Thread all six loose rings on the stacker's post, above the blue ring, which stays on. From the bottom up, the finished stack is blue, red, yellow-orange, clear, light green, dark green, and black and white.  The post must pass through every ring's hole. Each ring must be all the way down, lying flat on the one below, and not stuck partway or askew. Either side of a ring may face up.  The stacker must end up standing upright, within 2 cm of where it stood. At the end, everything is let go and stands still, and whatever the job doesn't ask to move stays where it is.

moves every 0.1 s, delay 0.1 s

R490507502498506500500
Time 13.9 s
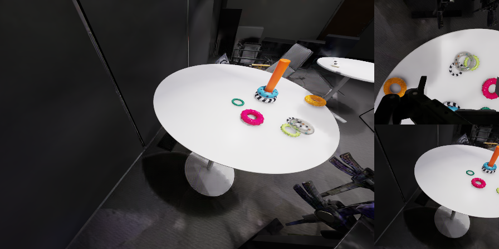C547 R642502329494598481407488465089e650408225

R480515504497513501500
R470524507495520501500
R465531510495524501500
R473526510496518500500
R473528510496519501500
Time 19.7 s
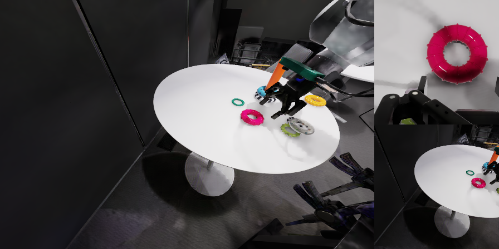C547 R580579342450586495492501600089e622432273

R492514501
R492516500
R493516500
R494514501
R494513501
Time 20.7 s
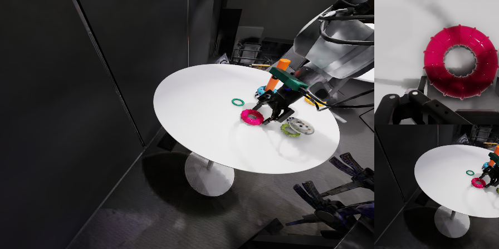C547 R575588342450586496495502600089e619437277

R498503500
hold
hold
hold
hold
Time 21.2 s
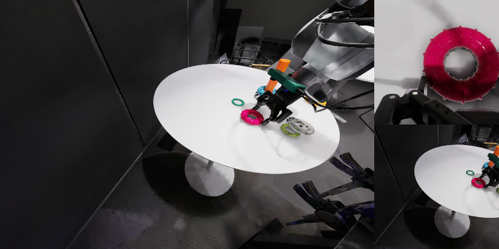C547 R574588342450586496495502600089e619438278

R500501499502498500470
R500501499501499500470
R500501499501500500473
R500501498500500499474
R500501498500500499474
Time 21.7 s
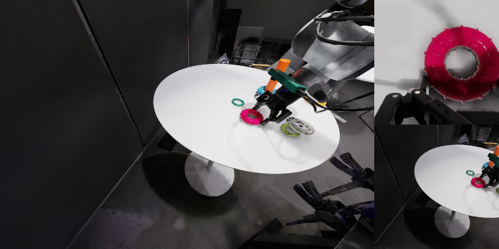C547 R574588342449586497494500600085e619438278

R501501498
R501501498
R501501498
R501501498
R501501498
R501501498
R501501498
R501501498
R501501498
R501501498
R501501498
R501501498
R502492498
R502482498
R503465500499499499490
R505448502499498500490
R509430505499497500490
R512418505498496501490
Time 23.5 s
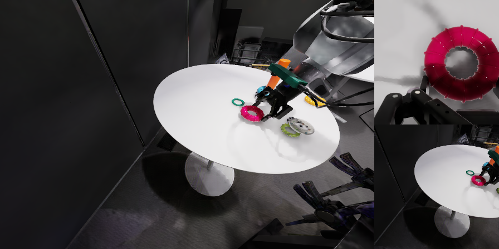C547 R574581346451587498492498600085e620434274

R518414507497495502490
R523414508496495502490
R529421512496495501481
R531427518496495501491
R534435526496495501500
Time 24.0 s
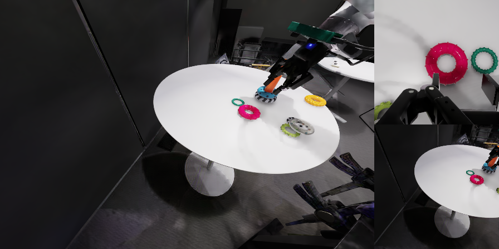C547 R581553355451587496485496599058e626424265

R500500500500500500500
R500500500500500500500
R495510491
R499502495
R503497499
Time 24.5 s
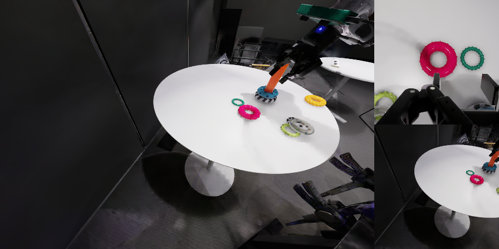C547 R582549357451587495483496599058e628423264

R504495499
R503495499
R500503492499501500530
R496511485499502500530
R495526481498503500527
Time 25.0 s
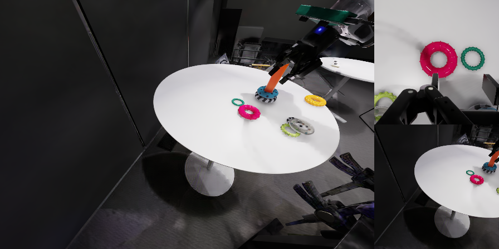C547 R582550357451587495484496599071e628423265

R493537480498504500517
R495539483498503500508
R497543488498503500500
R498541493498503500500
R499538496498503500500
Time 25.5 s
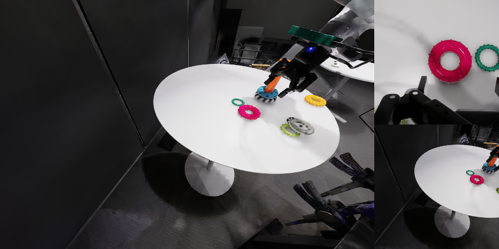C547 R580563351451587495488499599088e625426268

R499532498
R498521501
R497516504
R496513506
R496512506500501502500
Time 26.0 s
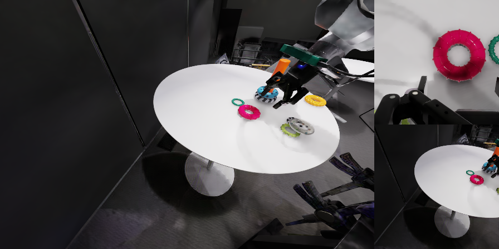C547 R581572349452587494489500599088e623430272

R497512505
R498512505
R498512505500502502500
R498512505
R498511504
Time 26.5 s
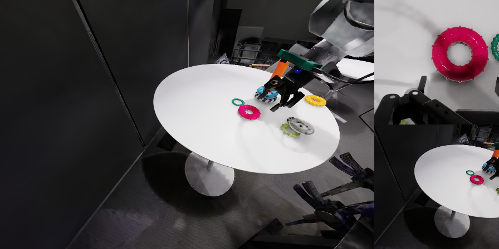C547 R581576349451587495491501600088e622432274

R498508504
R497504505
R497502505
R497501505
R499501504
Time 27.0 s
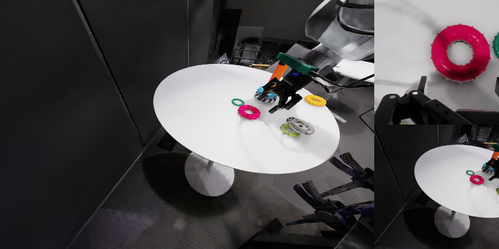C547 R580578350450587495491500600088e622434275

R500501502
hold
hold
hold
hold
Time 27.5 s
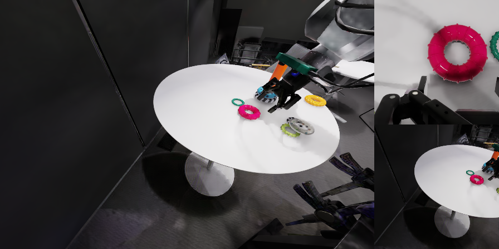C547 R580578351450586495491500600088e622434276

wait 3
R495508501
R491514501
R491515502
R491518502
R492518502500500499500
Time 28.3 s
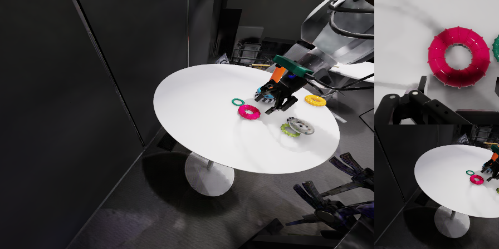C547 R578581350449586495491501600088e621436277

R493517502
R493515502
R494513502
R496509502
R496508501
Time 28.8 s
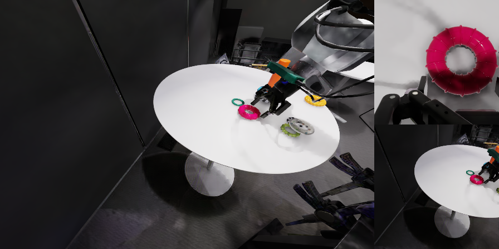C547 R575586350449586495491501600088e620440280

R495507500
R494508500
R495507500
R496505500
R498503501
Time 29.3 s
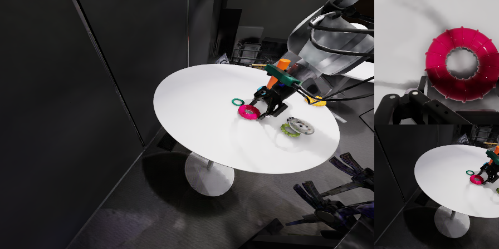C547 R574588350449586495492501600088e619441281

R499502501
hold
hold
hold
hold
hold
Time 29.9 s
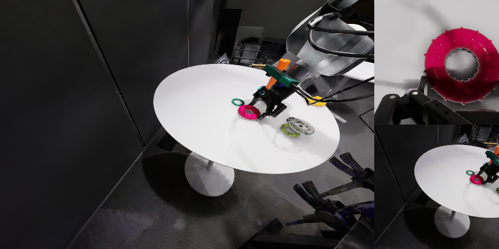C547 R573588350450586495491501600088e619441281

hold
hold
hold
hold
hold
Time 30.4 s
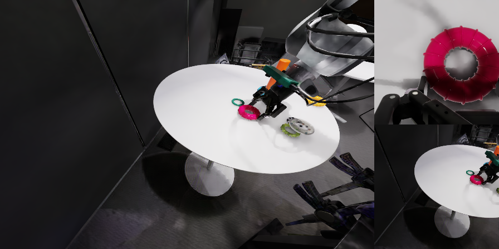C547 R574589350450587495491500600088e618442281

hold
hold
R499500499499500500470
R500500499499500500470
R500500499499500500473
R500500499499500500474
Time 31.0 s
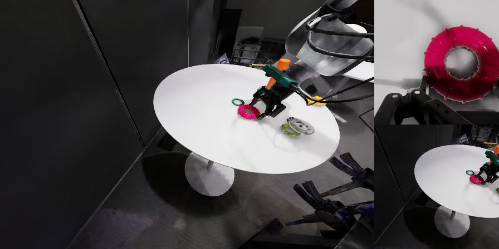C547 R574589350450587495491500600085e618442281

R500500499499500500474
hold
hold
hold
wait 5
R500491499
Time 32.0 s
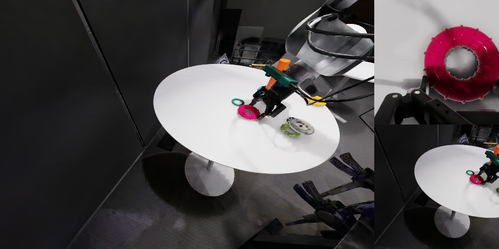C547 R574589350450586495492501600085e618441280

R500482500
R501466501
R502451502500498500490
R506434504501497501490
R509423505501497501490
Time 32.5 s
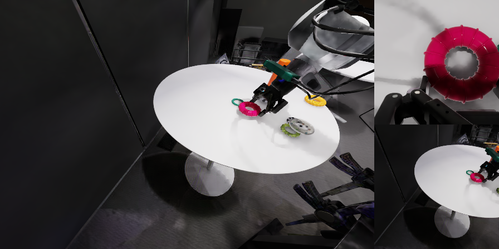C547 R574581353451587493489502599085e619438277

R515418506501497501490
R519418506500496501490
R524423509500496501490
R527427514500496501490
R530434522500496501490
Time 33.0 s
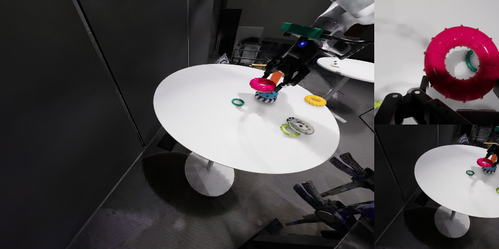C547 R581553359452587491484502599085e625428270

R533439529501496501490
R533453533501496502490
R532464533501496502490
R529473532500496502490
R528484534501496501490
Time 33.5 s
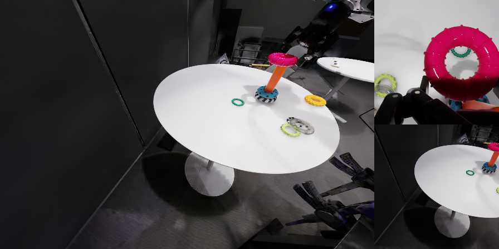C547 R594536369452587489481502598085e631426269

R525492535501495501490
R520498532501495501490
R517502529501495502490
R514504526502495502490
R511503523502495502490
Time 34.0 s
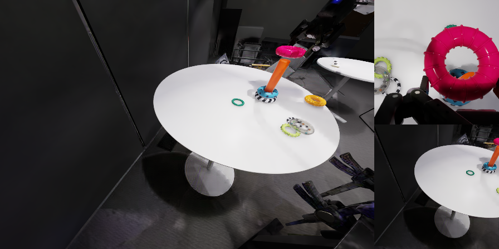C547 R603534379453587487479503598085e633430275

R507501517502496502490
R505502514502496502490
R503502511502497502490
R503503510502497502490
R502503509502497502490
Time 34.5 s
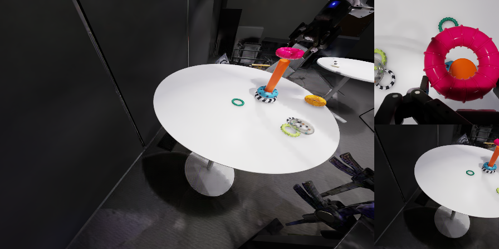C547 R606537383453587486478504597085e634434279

R502503508502497503490
R502503508502497503490
R501502507502497503490
R500501507502497503490
R498499506503498503490
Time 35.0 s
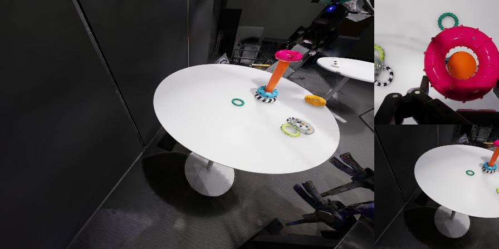C547 R608539384454587485477504597085e634436281

R497497506503498503490
R497496505503498503490
R497495505503498503490
R497495505503498503490
R497495505503498503490
R497496505502498503490
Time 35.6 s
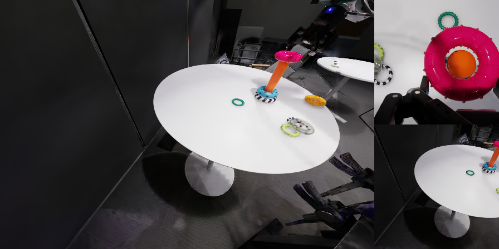C547 R608539384454588486476503597085e634437282

R497497504502499503490
R496498502
R497500501
R497500501
hold
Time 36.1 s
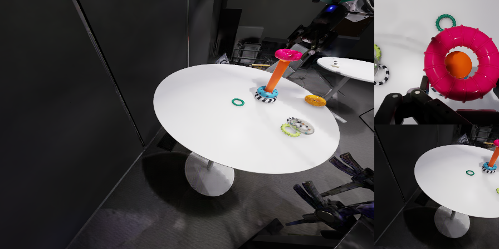C547 R607539385452586487475501597085e635437282

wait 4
R501503500
R501504500
R501507500
R501509501
R501512502
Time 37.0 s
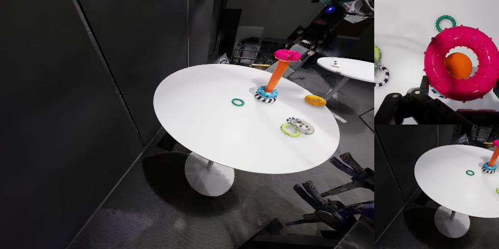C547 R607540385451586486475501597085e634437282

R501513503
R500514503
R500514504
R500515504
R500517503
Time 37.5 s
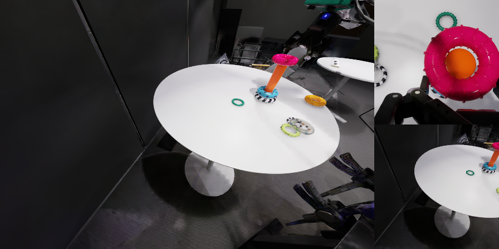C547 R607544385451586486475502597085e634439284

R500520502
R501523502
R501526501
R501527501
R501527501
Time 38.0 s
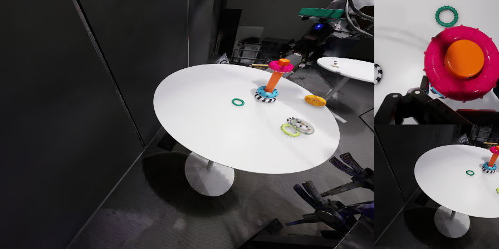C547 R607553385451586486475502597085e634442286

R500526501
R500526501
R500525501
R501525501
R501525501
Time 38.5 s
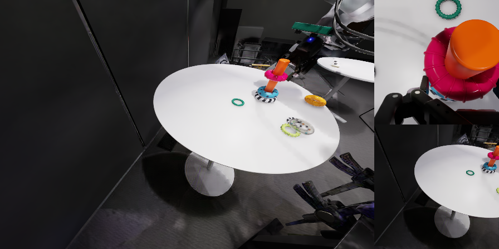C547 R607562385451586486475502597085e633446289

R501524501
R501521501
R500518501
R500511502
R500509502
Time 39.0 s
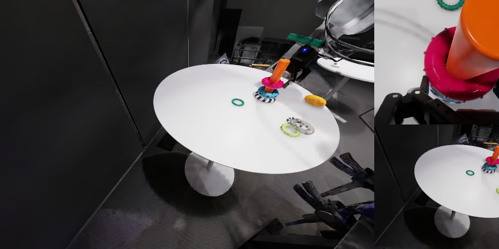C547 R607570384451586486475502597085e633450291

R500508502
R500509502
R500510502
R500511502
R500509502
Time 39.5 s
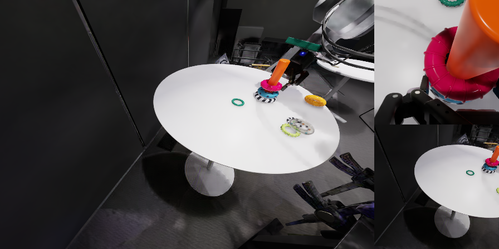C547 R607573384451586486475502597085e633451291

R500506502
R500503502
R500501503
R500500503
R501501503
R501501502
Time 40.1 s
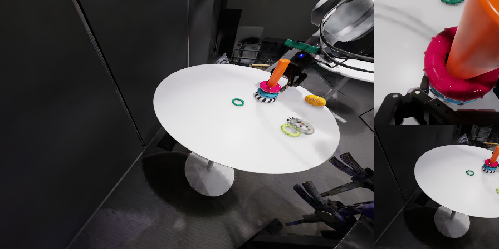C547 R607574384451586486475501597085e633452292

hold
hold
hold
hold
hold
R500500500500500500514
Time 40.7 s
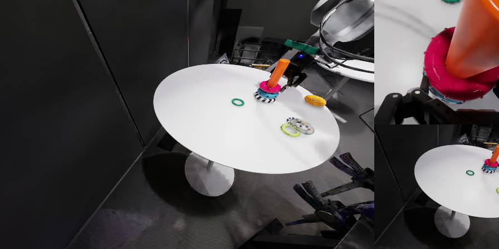C547 R608575384452586487475501597085e633452292

hold
R507496501
R515492502
R528487503
R539483502
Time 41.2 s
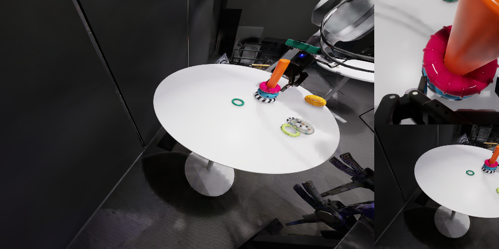C547 R610574386451587488476499597089e634452292

R535484498
R538483493497498500500
R540483490497498499500
R544482488496498499500
R533484487496498499500
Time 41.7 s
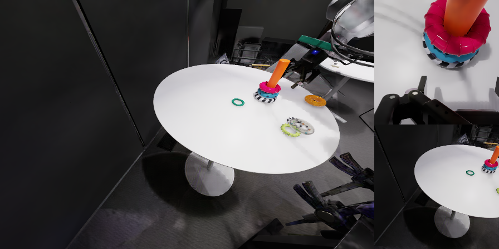C547 R625571388451587490477498597089e640452293

R535485486497497499500
R537486486497497499500
R543486485497497499500
R534487485496498499500
R537488484496498500500
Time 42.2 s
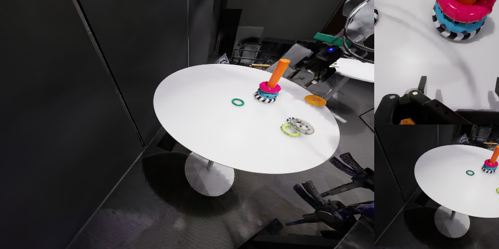C547 R638569387451587490477498597089e645451292

R538490484497498500500
R543491483497497499500
R534491484497497499500
R536494484496497499500
R537496484496498499500
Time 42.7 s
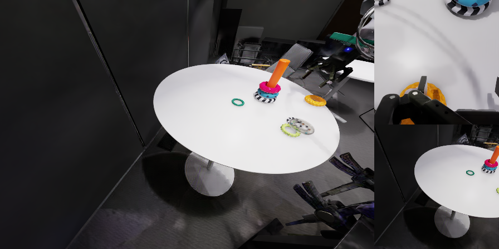C547 R654568385451587490477498597089e651451292

R543499483496498499500
R534500485497498500500
R533506485497497500500
R530510485496497499500
R527513485496497499500
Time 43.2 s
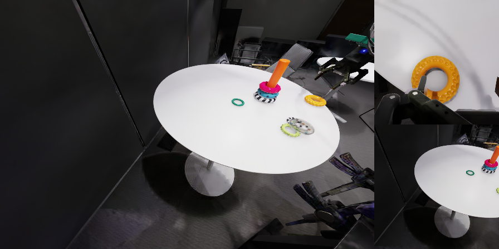C547 R667569382451586491477497597089e656452292

R525512486496497499500
R517508488496498499500
R510507489496498499500
R505507490496498499500
R502508490497497499500
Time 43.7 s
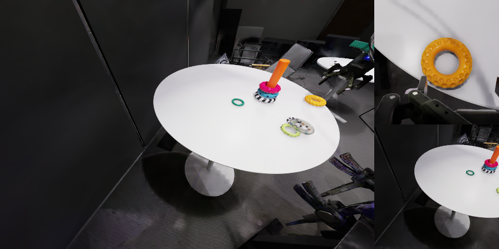C547 R673574379451586490477498597089e659455293

R502508491497497499500
R502509492497498499500
R502509493497498499500
R502508494
R502507495
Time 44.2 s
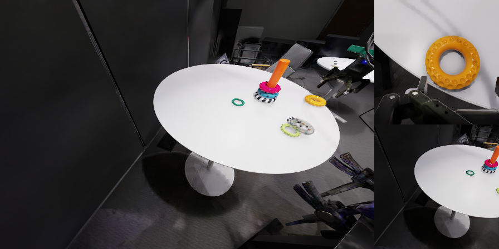C547 R673578377451586488476500597089e659456294

R502504496
R502501497
R502500498
R502499498
R502499497
R502499497
R502500496
R501500497
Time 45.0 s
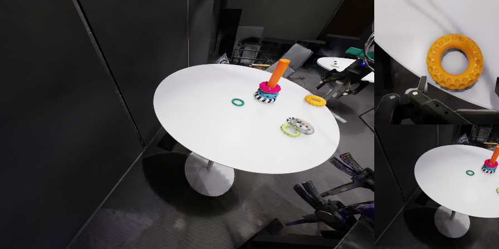C547 R673579377451586487475500597088e659457294

R500499497
R499499498
R498499498
hold
hold
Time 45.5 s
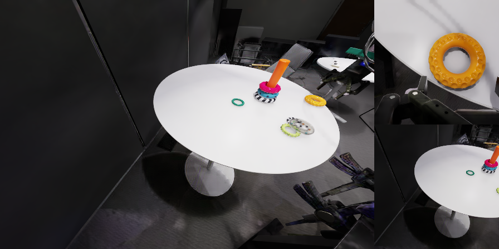C547 R673579377452586486474501597088e659457295

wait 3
R496508500
R493515501
R493515501
R492517502
R492516503502502500500
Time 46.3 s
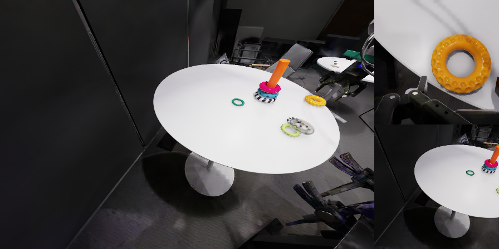C547 R672582375452586484474503596088e658458295

R492515505503502500500
R492513506503503500500
R492512506504503500500
R494509507504503500500
R493508506504503501500
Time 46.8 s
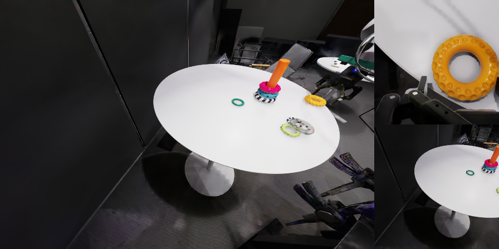C547 R670586374452586483473504596088e657460296

R492508504504503501500
R491509503504503501500
R492508503504503501500
R493506503503503500500
R494504503503502500500
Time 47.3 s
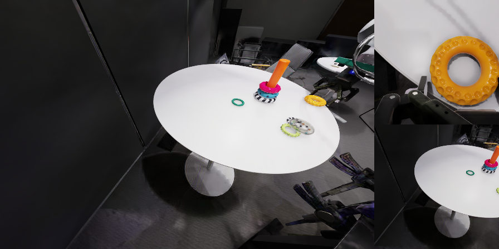C547 R669587374452586483474504596088e657461296

R495503503503502500500
R496503503503503500500
R497503503503503500500
R496502502503502501500
R497500501
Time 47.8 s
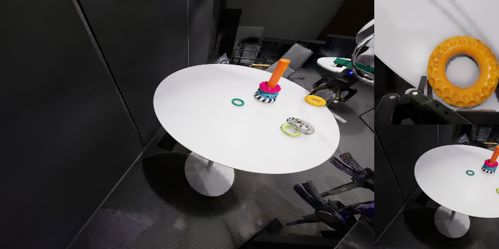C547 R668589375452587485475503597088e656461296

R498498500
R499497500
R499497499
R499497499
R500497499
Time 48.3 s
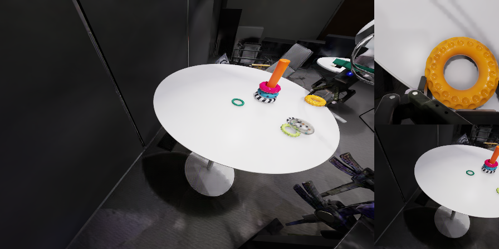C547 R667589375452586487476501597089e656461296

R501497500
R501498500
hold
hold
hold
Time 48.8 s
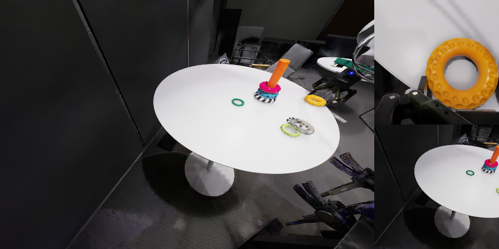C547 R668588375451586487475500597089e657460296

hold
hold
R500501500500500500468
R500501500500500500468
R501500500500500500471
R500501500500500500477
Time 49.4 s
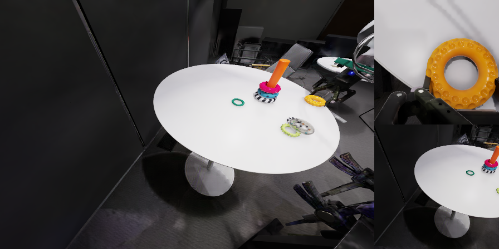C547 R668588375451586487475500597079e657459296

R500501500500500500477
R500501500500500500477
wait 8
R500492500
R499483500
R496468501
R494453500
R486438499
R479429496
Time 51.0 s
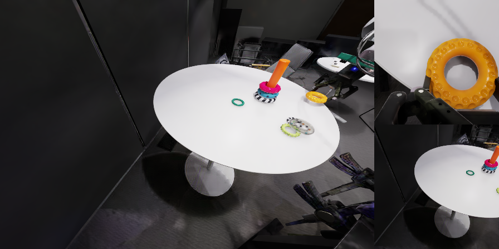C547 R666580378450586490476497597079e656455294

R471426494496500498490
R466427492495500498490
R460432492495500497490
R457437492495500497490
R454444492495500497490
